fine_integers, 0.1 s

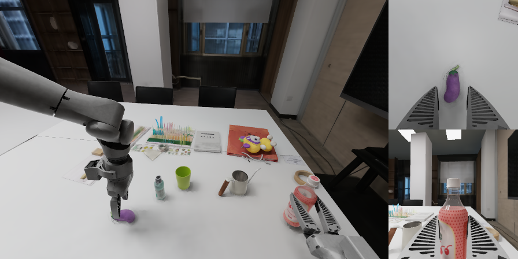R 386 -350 155, 100 -4 9, -5 -100 0, 64. L 412 297 72, 0 17 -99, 100 1 0, 67. Base. Camera 43 25 618, 87 0 -50, 0 -100 1
38598,-34982,15469,20980,-475,22931,6402,41188,29725,7152,-21185,-21437,-1788,6730,0,0,0

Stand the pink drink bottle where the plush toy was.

38563,-35039,14449,21005,-497,22921,6074,41161,29711,7170,-21145,-21452,-1766,6770,0,0,0
